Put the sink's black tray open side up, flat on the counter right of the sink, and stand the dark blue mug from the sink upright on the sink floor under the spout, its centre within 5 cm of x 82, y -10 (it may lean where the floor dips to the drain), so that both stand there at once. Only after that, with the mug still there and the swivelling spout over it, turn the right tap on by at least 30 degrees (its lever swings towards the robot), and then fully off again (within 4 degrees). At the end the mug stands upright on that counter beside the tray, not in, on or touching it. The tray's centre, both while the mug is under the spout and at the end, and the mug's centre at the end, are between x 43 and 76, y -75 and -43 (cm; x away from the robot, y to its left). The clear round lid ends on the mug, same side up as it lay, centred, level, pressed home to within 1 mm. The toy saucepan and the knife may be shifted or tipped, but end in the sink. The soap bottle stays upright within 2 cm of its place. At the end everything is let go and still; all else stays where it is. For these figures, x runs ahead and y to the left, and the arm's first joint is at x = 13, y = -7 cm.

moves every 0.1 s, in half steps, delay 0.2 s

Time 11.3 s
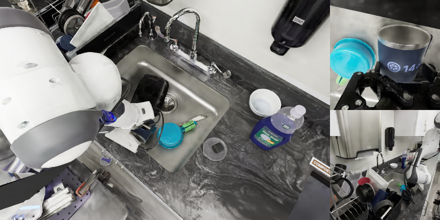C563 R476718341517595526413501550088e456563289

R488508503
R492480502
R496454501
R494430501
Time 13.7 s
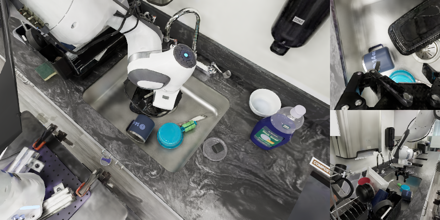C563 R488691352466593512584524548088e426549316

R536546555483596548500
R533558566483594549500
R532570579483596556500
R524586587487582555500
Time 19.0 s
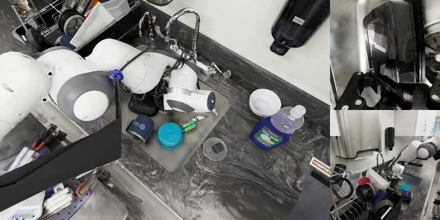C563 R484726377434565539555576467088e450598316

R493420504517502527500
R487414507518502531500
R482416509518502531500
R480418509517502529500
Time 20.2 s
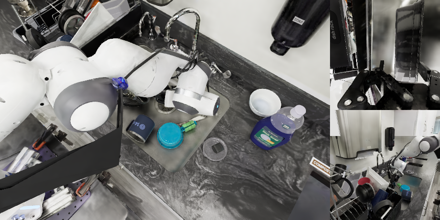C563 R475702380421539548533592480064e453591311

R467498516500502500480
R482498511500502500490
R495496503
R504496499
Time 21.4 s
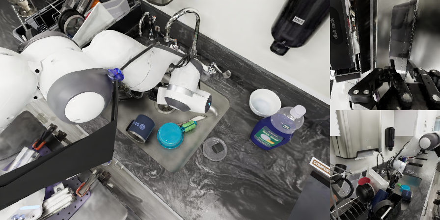C563 R469702382421538548532593480034e451587312

R495496503500500500468
R495496503500500500479
R493484498500500500489
R492472494
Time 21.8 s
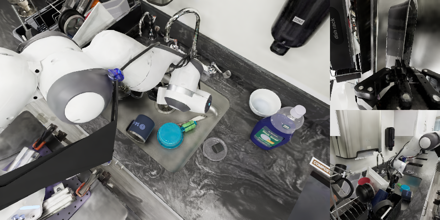C563 R469701383421538548532593480006e451586312

R491462490
R492454485
R493466487
R495478489
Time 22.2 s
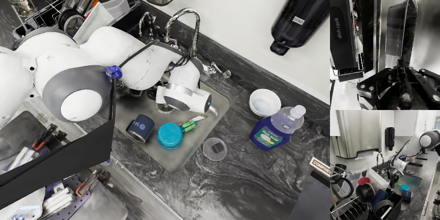C563 R468698382421537549531593480002e451583312

R495492489
R496500491
R498504492
R500504494
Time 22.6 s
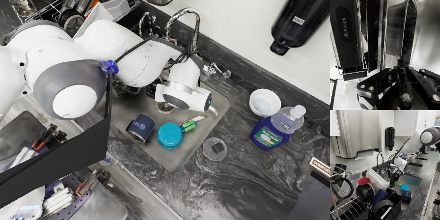C563 R467694382421537549531593480002e450579311

R500502494
R501502496
R501502496
R501502496
R499502496
hold
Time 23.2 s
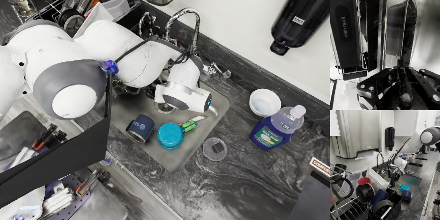C563 R467694381421537549531593480002e450579311

hold
hold
hold
hold
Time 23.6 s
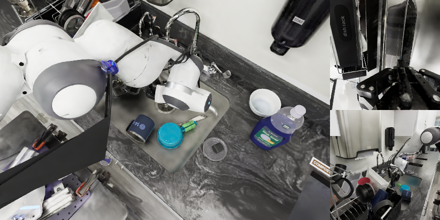C563 R467695381421537549532593480002e450579311

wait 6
R500518502
R499538502
R499552502
R499562502
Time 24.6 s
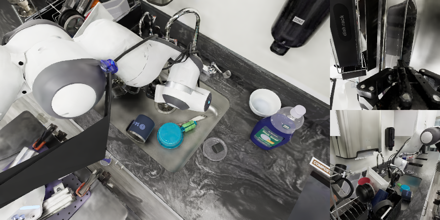C563 R467695381421538548532593480002e450580312

R500552506
R502538510
R500522516502500501517
R495512522504500501517
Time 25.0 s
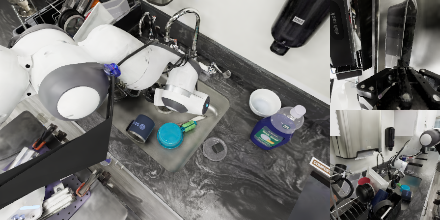C563 R466701379421538547532592479002e451582312

R480504528502500501534
R467500531502502501524
R457496535502502501515
R450490537500504502506
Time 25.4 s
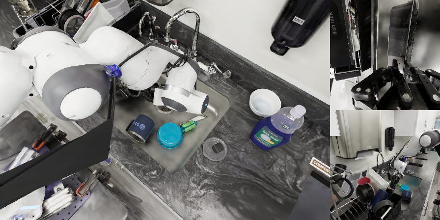C563 R464701382420538547533592480032e450584313

R447486536
R449480533500508502500
R465480523500508502500
R479480514500508502500
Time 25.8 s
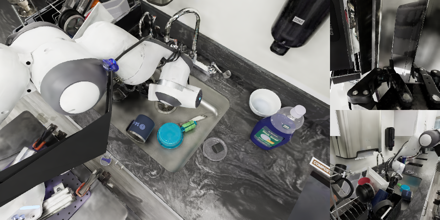C563 R457702387419538545533592481038e448583316

R491484506502510501500
R497486505502510501500
R497488505502510501500
R497488505503510503500
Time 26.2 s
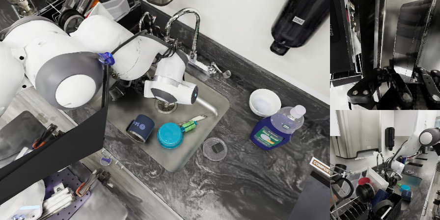C563 R455701388419539544534592481038e447581317

R497490503503508503500
R497492503
R499494502
R500496502
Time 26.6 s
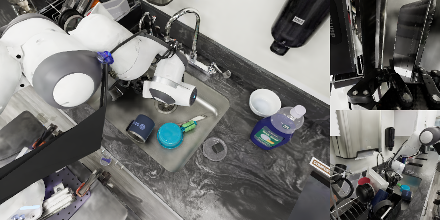C563 R455700388420538547532593480038e447579316

hold
hold
hold
hold
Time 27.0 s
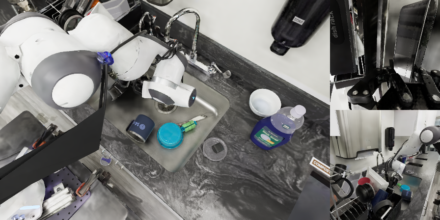C563 R455699388421537549531593480038e447578316

hold
R500502502500498498462
R502500500500498498462
R500500500500498500465
R500498500498498500475
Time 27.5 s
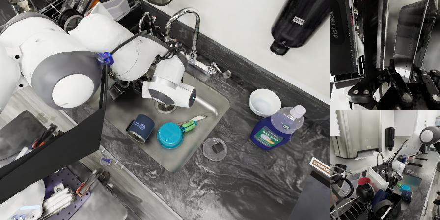C563 R455699388421537549531593481025e447578316

R504498491497500497479
R506496482495500497485
R504490476493500498490
R502480475493500498490
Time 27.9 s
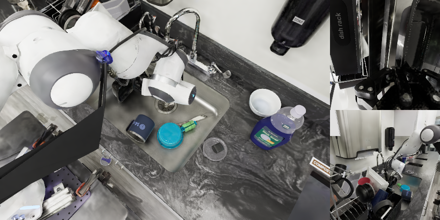C563 R454696390421536549531593482010e447577315

R500470475496498499490
R498464476
R497470480
R497480480
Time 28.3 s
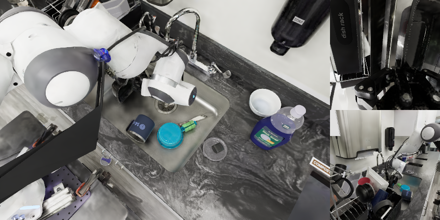C563 R455693389421536550531593482010e446574315

R495490481496496499490
R496496483496496499490
R498500482496496499490
R499500486496496499490
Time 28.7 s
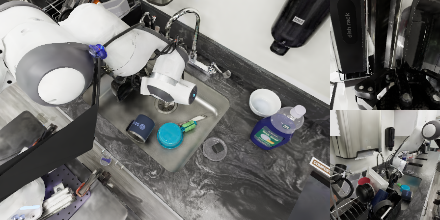C563 R455691388422536550531593482010e446571314

R498500490
R497498495
R496498499
R496498501
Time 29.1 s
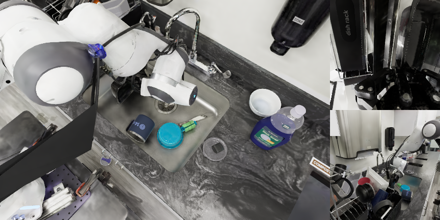C563 R455691386421537549532593481010e446571314

hold
hold
hold
hold
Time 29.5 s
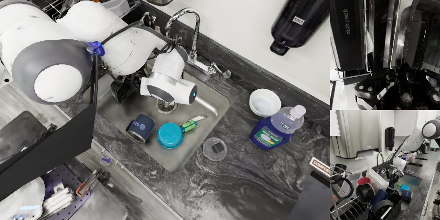C563 R454691386421538548533593481010e445570314

hold
hold
hold
hold
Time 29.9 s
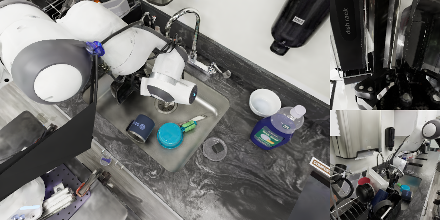C563 R454691386421538548532593481010e445570314

R503470472500496492490
R506440443502490483490
R516412416504486474490
R523392402506482468490
R540386389508478457490
